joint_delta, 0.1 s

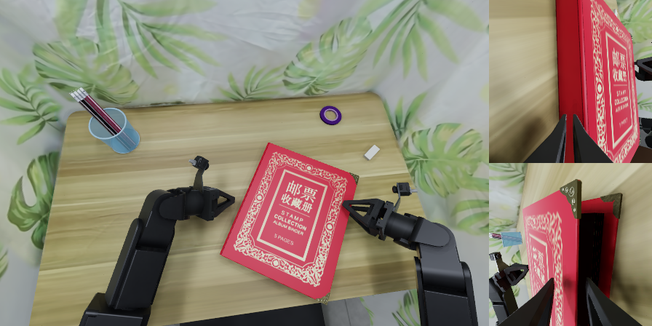R joints 8 18 -10 -110 -74 -26 66, 350 -239 64, 55 62 -57, -28 -51 -82, 33. L joints 14 -17 -21 89 70 -4 -72, 398 59 52, 10 -82 -57, -36 -56 74, 7. Camera 285 61 620, 35 -8 -93, -10 -99 5

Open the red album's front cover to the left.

R476496510479504464512499 L525457519520570533466508
